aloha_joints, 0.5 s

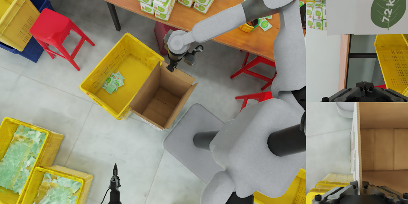R joints -128 -58 79 95 -8 40 -48, 463 -123 92, -2 5 -100, -14 99 5, 3. L joints 59 -2 30 -70 51 -37 -74, 365 463 86, 67 -72 -18, -15 11 -98, 0. Camera 305 228 1072, 12 -15 -98, -77 -64 0
[1.032, -0.038, 0.530, -1.219, 0.895, -0.643, -1.288, 0.00, -2.226, -1.018, 1.376, 1.659, -0.139, 0.702, -0.837, 0.03]

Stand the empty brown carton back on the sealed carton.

[1.036, -0.033, 0.529, -1.215, 0.890, -0.639, -1.288, 0.00, -2.230, -1.014, 1.372, 1.648, -0.139, 0.701, -0.835, 0.00]
